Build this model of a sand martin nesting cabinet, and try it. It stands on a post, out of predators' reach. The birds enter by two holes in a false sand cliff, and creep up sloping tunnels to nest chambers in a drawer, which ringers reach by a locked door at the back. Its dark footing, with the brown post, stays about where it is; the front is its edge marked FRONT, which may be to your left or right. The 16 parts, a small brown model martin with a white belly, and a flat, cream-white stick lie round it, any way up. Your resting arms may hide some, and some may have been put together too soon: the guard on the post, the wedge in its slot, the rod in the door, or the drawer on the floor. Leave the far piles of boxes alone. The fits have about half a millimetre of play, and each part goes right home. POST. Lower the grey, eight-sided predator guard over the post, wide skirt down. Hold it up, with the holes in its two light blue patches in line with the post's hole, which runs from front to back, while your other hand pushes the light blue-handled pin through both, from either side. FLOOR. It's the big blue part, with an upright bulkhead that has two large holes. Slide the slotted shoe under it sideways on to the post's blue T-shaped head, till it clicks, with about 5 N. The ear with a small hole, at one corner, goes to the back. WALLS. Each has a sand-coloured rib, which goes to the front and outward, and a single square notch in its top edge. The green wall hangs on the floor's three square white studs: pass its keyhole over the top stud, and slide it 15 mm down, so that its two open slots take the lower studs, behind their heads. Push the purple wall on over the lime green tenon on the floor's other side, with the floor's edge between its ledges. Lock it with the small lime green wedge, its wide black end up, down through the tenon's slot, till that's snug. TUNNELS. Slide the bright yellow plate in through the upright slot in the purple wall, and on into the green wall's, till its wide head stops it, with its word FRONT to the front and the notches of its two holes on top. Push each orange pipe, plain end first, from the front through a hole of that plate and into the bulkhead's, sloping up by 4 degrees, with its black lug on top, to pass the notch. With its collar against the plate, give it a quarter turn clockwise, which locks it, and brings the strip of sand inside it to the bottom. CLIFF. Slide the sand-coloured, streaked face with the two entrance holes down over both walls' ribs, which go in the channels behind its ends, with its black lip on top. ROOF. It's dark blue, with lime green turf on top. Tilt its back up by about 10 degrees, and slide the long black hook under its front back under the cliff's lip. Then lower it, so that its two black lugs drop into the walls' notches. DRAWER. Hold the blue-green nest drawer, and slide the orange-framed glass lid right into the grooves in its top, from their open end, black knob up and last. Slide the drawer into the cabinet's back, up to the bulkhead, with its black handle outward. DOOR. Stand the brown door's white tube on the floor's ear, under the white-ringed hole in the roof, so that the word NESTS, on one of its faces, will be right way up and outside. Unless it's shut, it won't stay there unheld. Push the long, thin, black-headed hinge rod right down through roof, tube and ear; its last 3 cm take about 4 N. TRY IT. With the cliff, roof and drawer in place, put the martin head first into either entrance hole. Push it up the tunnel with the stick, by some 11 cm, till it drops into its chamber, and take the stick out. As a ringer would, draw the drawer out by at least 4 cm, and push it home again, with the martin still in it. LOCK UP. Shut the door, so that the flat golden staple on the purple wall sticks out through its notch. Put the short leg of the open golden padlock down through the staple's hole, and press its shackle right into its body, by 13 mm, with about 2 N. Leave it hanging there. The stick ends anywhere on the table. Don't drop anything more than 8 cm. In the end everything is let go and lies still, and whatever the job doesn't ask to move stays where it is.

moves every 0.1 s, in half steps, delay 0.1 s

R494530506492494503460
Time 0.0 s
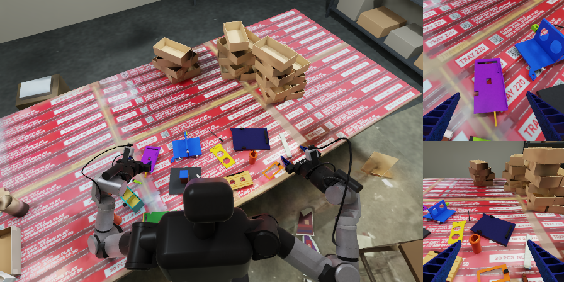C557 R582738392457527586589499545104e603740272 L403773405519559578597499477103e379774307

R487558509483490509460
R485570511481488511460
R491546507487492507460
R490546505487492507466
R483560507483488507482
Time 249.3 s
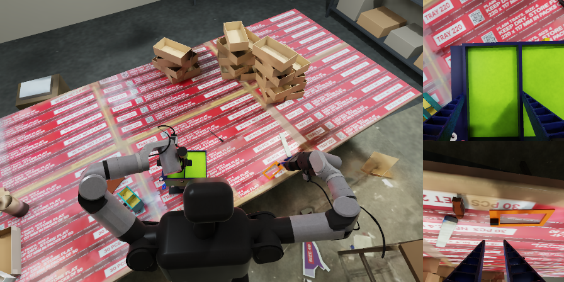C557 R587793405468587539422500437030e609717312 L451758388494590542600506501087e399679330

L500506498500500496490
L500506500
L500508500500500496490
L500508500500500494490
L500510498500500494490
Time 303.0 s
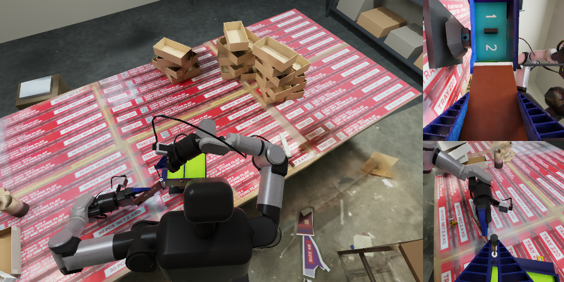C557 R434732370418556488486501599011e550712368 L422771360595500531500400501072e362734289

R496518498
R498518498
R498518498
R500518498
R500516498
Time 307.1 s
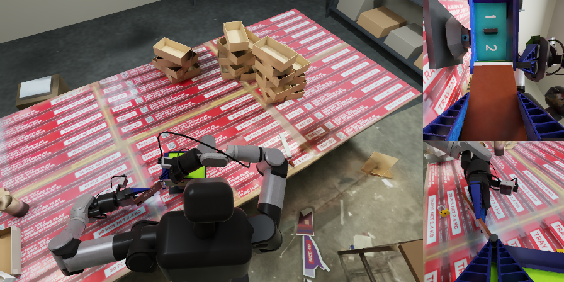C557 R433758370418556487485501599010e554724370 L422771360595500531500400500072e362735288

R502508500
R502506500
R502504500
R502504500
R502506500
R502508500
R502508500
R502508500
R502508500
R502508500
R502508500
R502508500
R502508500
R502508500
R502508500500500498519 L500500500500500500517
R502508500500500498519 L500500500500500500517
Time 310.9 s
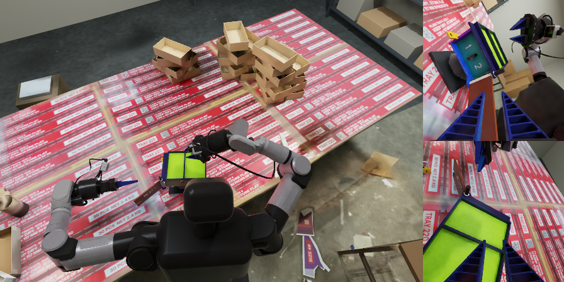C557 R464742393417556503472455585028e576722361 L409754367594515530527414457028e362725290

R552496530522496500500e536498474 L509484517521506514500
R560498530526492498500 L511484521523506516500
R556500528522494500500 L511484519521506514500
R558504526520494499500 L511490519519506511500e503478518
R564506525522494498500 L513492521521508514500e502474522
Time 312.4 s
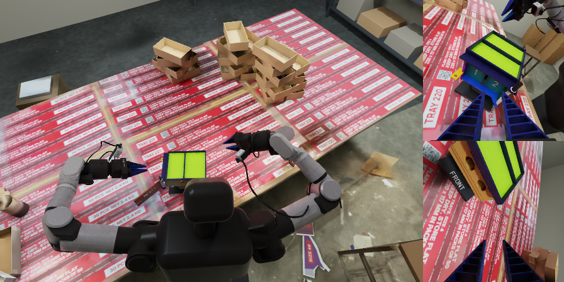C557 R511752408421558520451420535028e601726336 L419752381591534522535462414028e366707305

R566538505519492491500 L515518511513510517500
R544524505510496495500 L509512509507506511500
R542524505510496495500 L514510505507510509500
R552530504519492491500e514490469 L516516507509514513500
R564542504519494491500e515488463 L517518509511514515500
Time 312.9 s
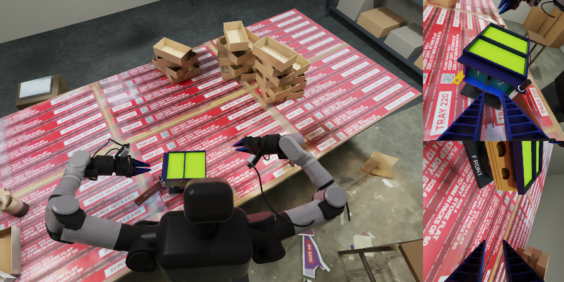C557 R522759408423559522444420521028e604727330 L422755383589541518531473409028e370700311

R542526503510498495500 L510512507507508511500
R544526503511496493500 L512514503507510511500
R554528506521492489500 L516518505511516515500
R566538505519494487500 L520520505511518517500
R566536505519494487500 L518520507509518517500
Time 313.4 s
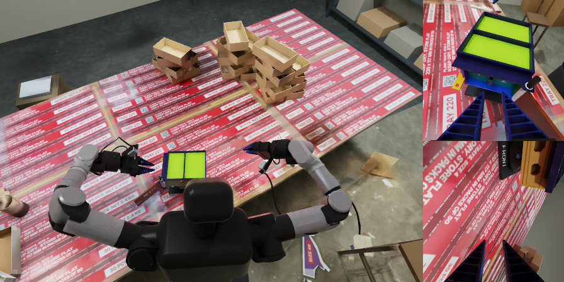C557 R535767409426562526437423504028e607726323 L426759385585551512522485404028e375696317

R568534505519494485500 L520520505509518517500
R562530504519494485500 L518520505511518515500
R562526506519494485500 L518520505511520515500
R566528505519494483500 L518522505509520517500
R560524504517496485500 L516518505509518517500
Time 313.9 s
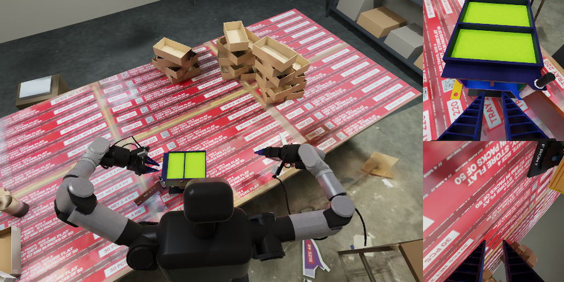C557 R552776409433566533427433486028e608726317 L431764386579562503507496400028e380693324

R562524502515496483500 L508510503505508508500
R568524501517494481500 L504504500
R560522500515494483500
R560522498515496481500
R564522496518494479500e504492478
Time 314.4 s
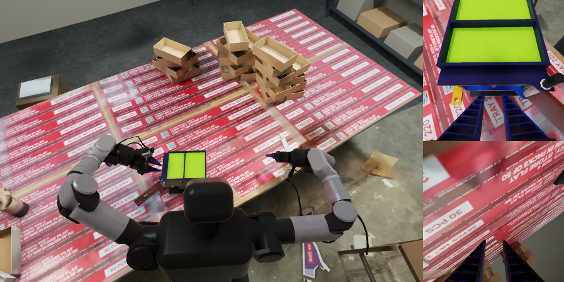C557 R567782409441571540419449472028e609727312 L432766387575566501502500400028e382691326

R558520496513496481500e501494480
R563518494511498481500
R567516493516494477500
R561518490512496479500
R559516488511496481500
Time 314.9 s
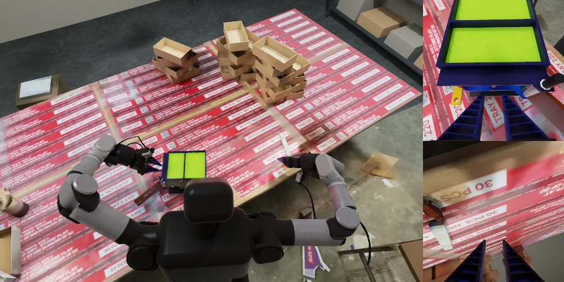C557 R585788407455576547412471461028e610728306 L432766387575566501502500400028e382691326

R561516488512496479500
R559516486509498481500e502498478
R534506494507498488500e501494488
R528506494505498490500
R530504494505498486500
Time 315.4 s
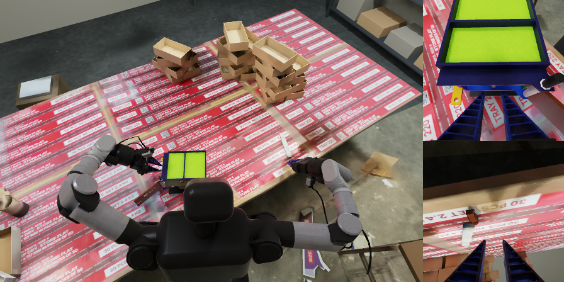C557 R596791405463578551411486457028e610729302 L432766387575566501502500400028e382691326

R531508492505498488500
R522504496505498492500
R520504495502500494500
R516504497502498494500
R512502499502498494500
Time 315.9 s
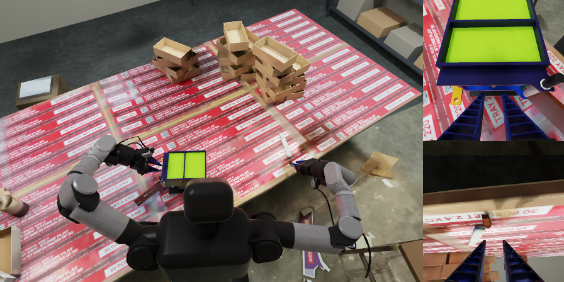C557 R602792403469579553411495455028e610730299 L432766387575566501502500400028e382691326

R512502499
R510502499502500496500
R510502497502500496500e499516492
R510502499502498494500e499516492
R504498502
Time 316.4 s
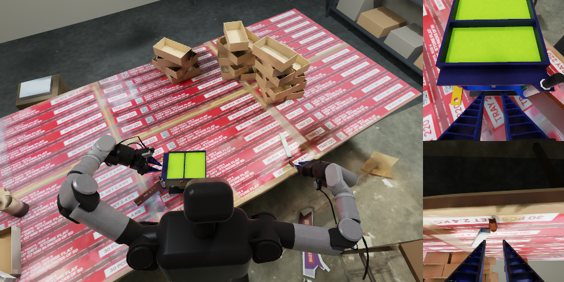C557 R605794402472580554411499455028e610731298 L432766387575566501502500400028e382691326

R500496502
hold
hold
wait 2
R498516506
R497530510502498502500
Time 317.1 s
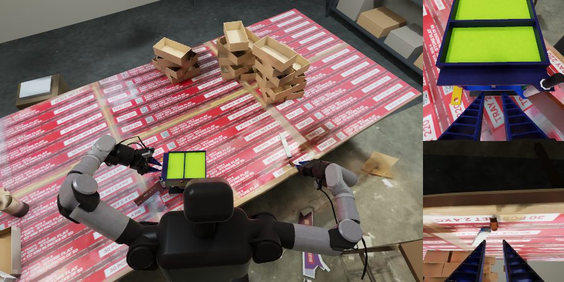C557 R605794403472579554411500454028e610733298 L432766387575566501502500400028e382691326

R499524508
R499518508
R497516510502498500500
R498518506
R500510504e498524502
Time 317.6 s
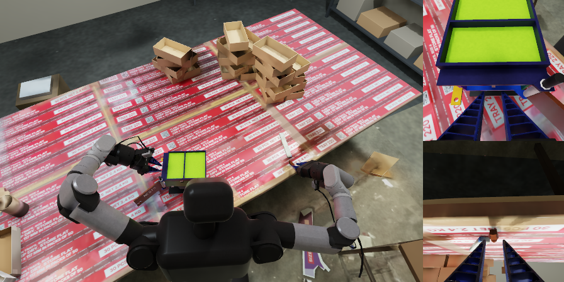C557 R604800404470579554412500452028e610736300 L432766387575566501502500400028e382691326

R500508504e498524502
R497504508
R500506506
R502510504
R500510504
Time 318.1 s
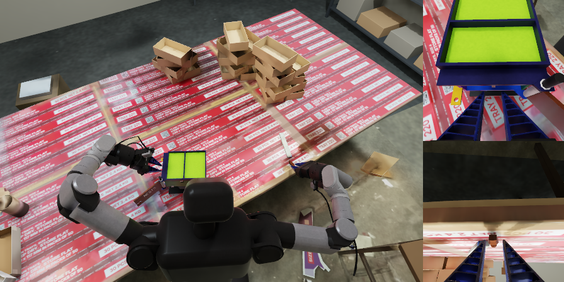C557 R604802405470579554412499452028e609739301 L432766387575566501502500400028e382691326

R500508504
R500504504500500500472e498518502
R502502504500500500472e498516502
R500496504502500500486
R502498502502500500489
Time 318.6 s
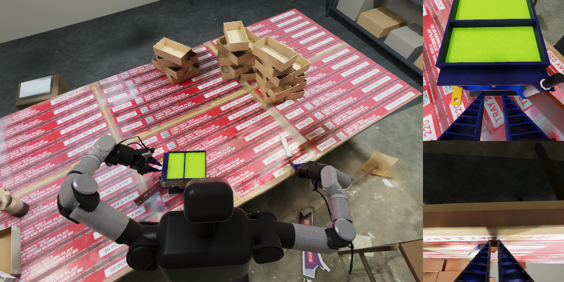C557 R604804405470579554412499452012e609742302 L432766387575566501502500400028e382691326

R502500500500500500489
R502498502500500500489
hold
hold
hold
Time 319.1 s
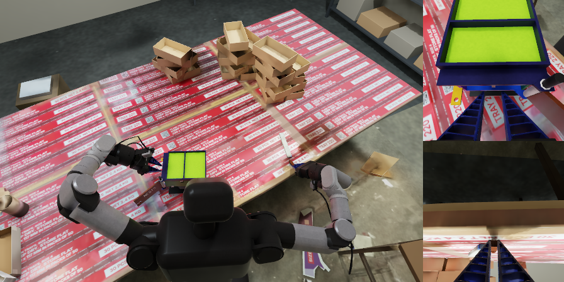C557 R604804406470579554412500452012e609742301 L432766387575566501502500400028e382691326

hold
R498470500
R496440498
R465432491504490498490
R435442481508480497490
R425462479508476499490
R429478481506478498490
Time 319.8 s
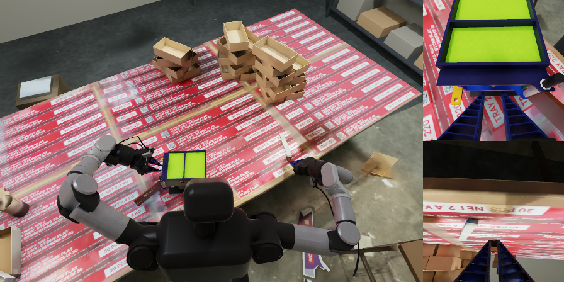C557 R595790403466577554417503444012e610737298 L432766387575566501502500400028e382691326

R431486481504480498490
R451490487504486498490
R453492487502484498490
R441488484500480498490
R429484483500478498490
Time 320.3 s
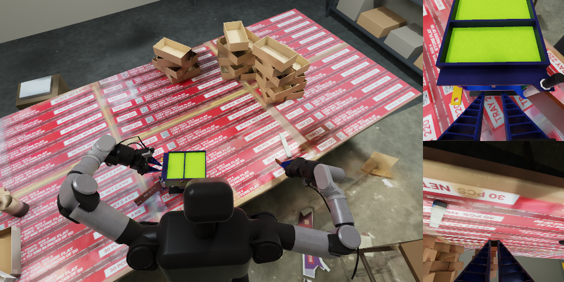C557 R580787399459576550427506431012e610737296 L432766387575566501502500400028e382691326

R449488488500484498490
R449490490498482498490
R437488488494478498490
R427486485494476496490
R455492491496484498490
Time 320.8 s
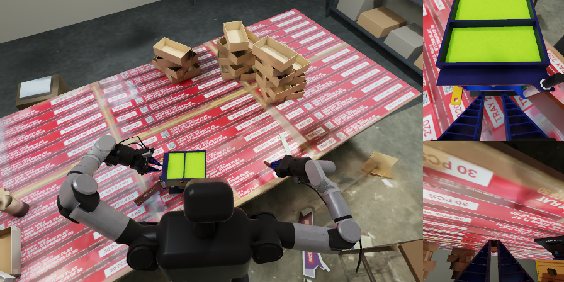C557 R565783396452578540441505419012e610733301 L432766387575566501502500400028e382691326

R453494491494484500490
R441492488492480497490
R429488487492476497490
R456494493494484500490
R458494493494486500490
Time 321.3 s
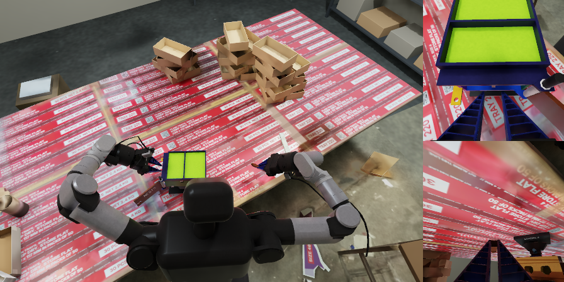C557 R550781393447581526456501410012e610725311 L432766387575566501502500400028e382691326

R443492490494482500490e491486543
R431490489494478498490e490510553
R451494491496484500490
R449492490498486502490
R439494486496484502490
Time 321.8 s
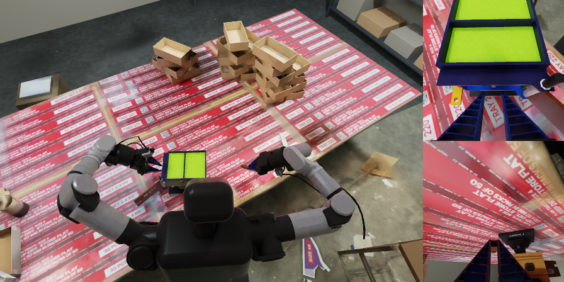C557 R537779390445582514470496405012e607724321 L432766387575566501502500400028e382691326

R425490485498480502490
R449492490500486502490
R449492488500488504490
R437492484500486504490
R427490481502482504490
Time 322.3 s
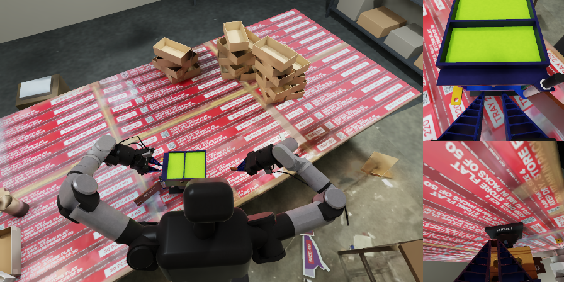C557 R522777387442581505482494402012e604731330 L432766387575566501502500400028e382691326

R449494486504488502490e488502525
R449494486504490504490e488498521
R441494482504488504490
R437492482506486504490
R447492486506488504490
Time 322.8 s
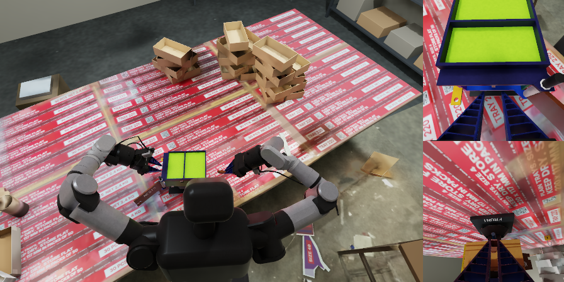C557 R506775383438579501495497400012e600734338 L432766387575566501502500400028e382691326

R457494491504494504490
R464498493
R470498494502496502490
R476498496
R482498499
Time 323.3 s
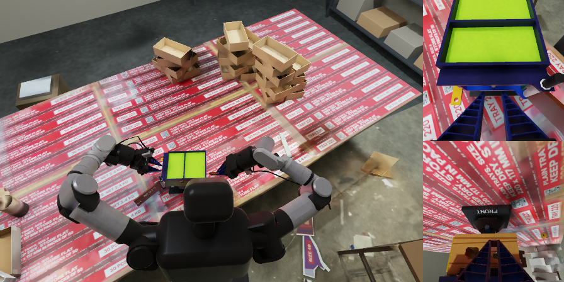C557 R498774381437578500499499400012e597736342 L432766387575566501502500400028e382691326

R484498499e493492510
R484498497
R488498497500498500490
R488498497
R486500499
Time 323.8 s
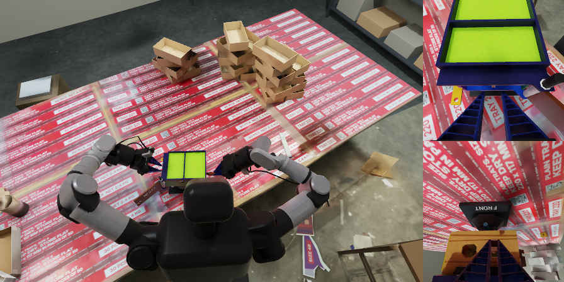C557 R495774381437577499500499400012e595735345 L432766387575566501502500400028e382691326

R490500499
R494500498
hold
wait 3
R494500500
R490500499
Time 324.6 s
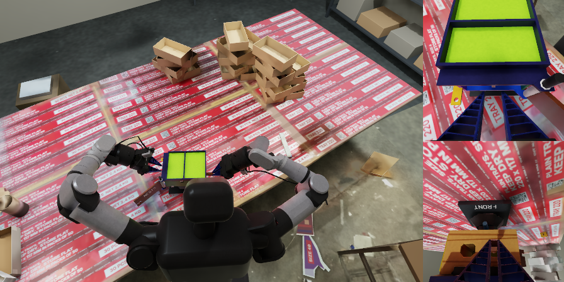C557 R493774381437577499500499400012e594736346 L432766387575566501502500400028e382691326

R488500499502498498490
R488500499
R490500497
R490502497
R490502497500500498490
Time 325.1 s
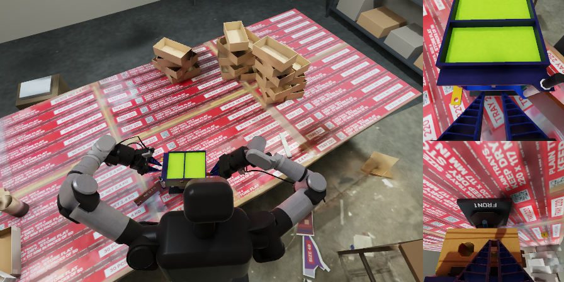C557 R490774380437578499500500400012e592736348 L432766387575566501502500400028e382691326

R490500497
R490500497500500498490
R490502499
R488500499
R490500499
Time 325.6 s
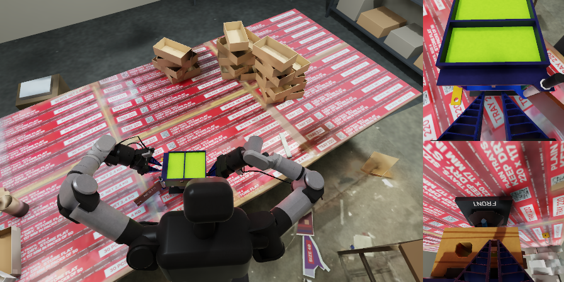C557 R488774380438579500500500400012e590736350 L432766387575566501502500400028e382691326

R490500499
R490500499
R490500499
R490500501
R490498501
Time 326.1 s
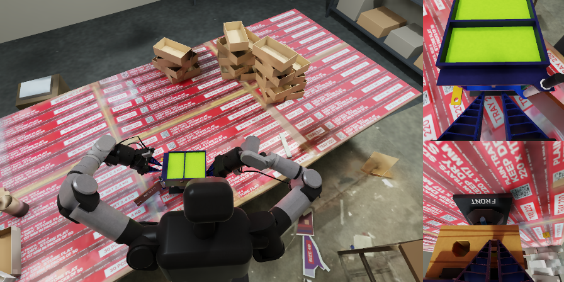C557 R485774380438579500500500400012e589736351 L432766387575566501502500400028e382691326

R492498501
R492500501
R492502501
R492502501
R492502501
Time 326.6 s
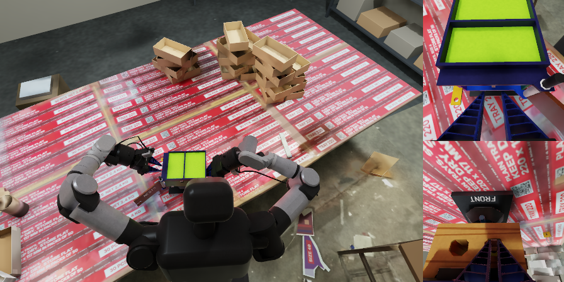C557 R483774380438579499500500400012e587737353 L432766387575566501502500400028e382691326

R494500502
hold
hold
hold
R500500502500500500514
R500500500500500500511
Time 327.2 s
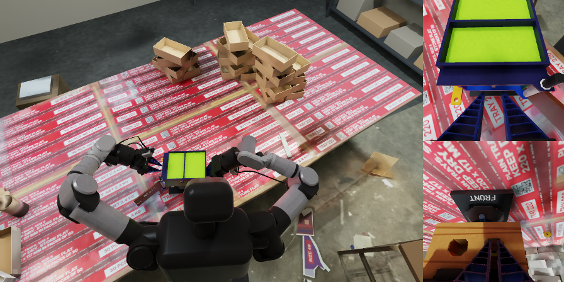C557 R482774380438579500500500400012e586737353 L432766387575566501502500400028e382691326

R500500500500500500508
hold
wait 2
R518494499
R536490501
R555488510502504496520
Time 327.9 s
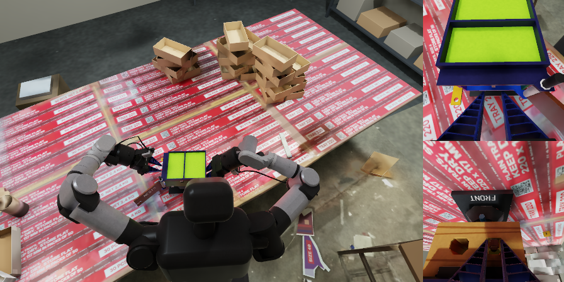C557 R484773380438579499500500400022e588736352 L432766387575566501502500400028e382691326

R565488519502508494520
R543492513502508496511
R530502534507518492500
R530510554513526489500
R520506535511516493500
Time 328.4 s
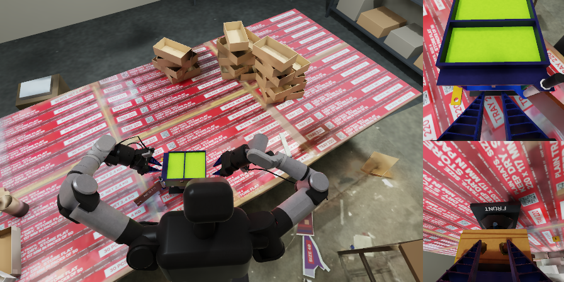C557 R495772387443582510489504401041e593732347 L432766387575566501502500400028e382691326

R520506531511516491500
R532510552515524487500
R524506536511516493500
R524508534511516493500
R537512549515524489500
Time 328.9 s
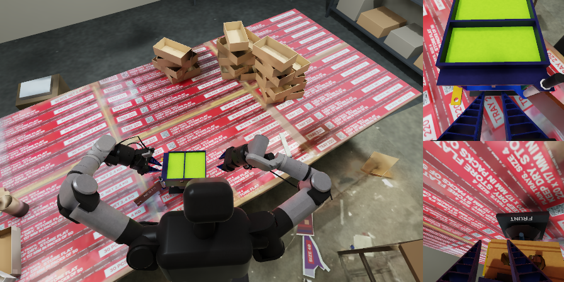C557 R502774398453584528473516405041e595729346 L432766387575566501502500400028e382691326

R526508532511516493500
R528508532513514493500
R541512547517520489500
R532512532511516491500
R536512529513514493500
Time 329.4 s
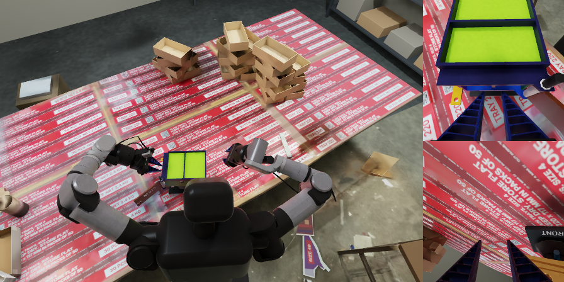C557 R510777409467582546459531414041e595728344 L432766387575566501502500400028e382691326

R549512538519518491500
R546516529513516491500
R548514523512514495500
R560512526516516497500
R565514523516516497500
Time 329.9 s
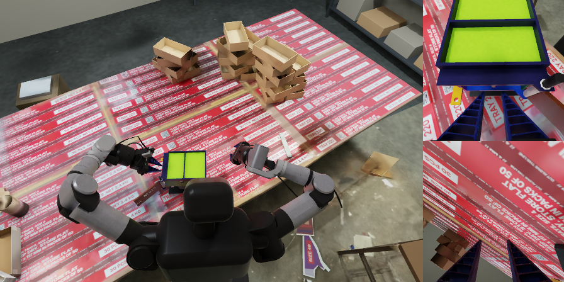C557 R523779418480576562449546427041e598728341 L432766387575566501502500400028e382691326

R565512517516514501500
R569512511516514503500
R572512509514514503500
R544510503508508503500
R546508497506510506500
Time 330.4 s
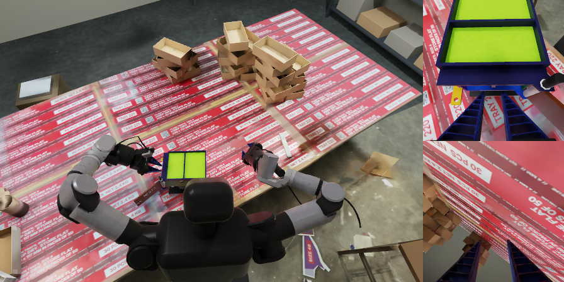C557 R539781423487566574440554441041e604726329 L432766387575566501502500400028e382691326

R561506494507512511500
R575512493507514511500
R547510493504510506500
R543512483495510508500
R556508476495512518500
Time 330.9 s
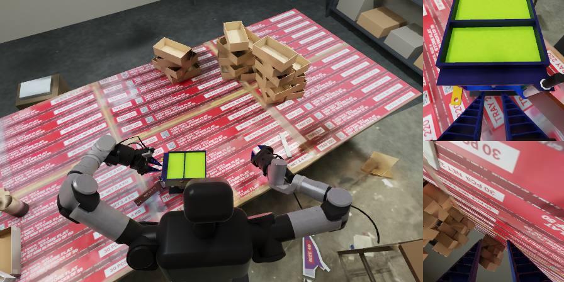C557 R552783422489561579429551451041e607717320 L432766387575566501502500400028e382691326

R564512472495514516500
R568516475489516513500
R570516475485518515500
R563510482487516511500
R561510488487516511500
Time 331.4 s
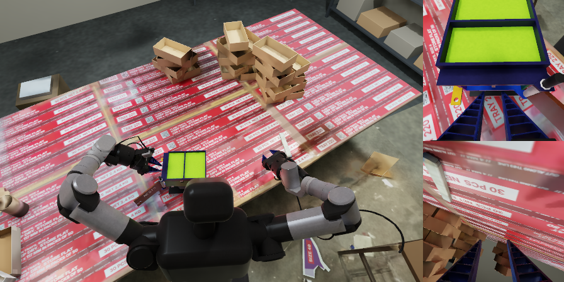C557 R568785416490566575416535458041e603701314 L432766387575566501502500400028e382691326

R569508495485518515500
R562506496485516511500
R562504500485516507500
R568508501483518511500
R562506502487516507500
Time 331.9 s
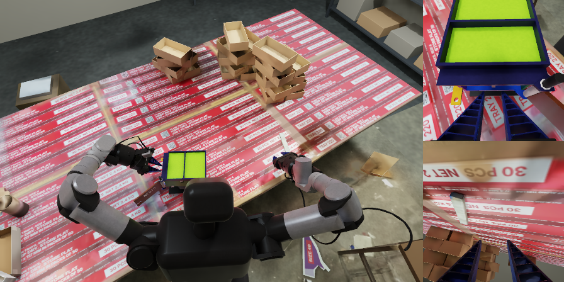C557 R583787414492574566407519468041e599693315 L432766387575566501502500400028e382691326

R556510508485514507500
R549514513483514511500
R551514516483514507500
R530510506490508503500
R521508510492504501500
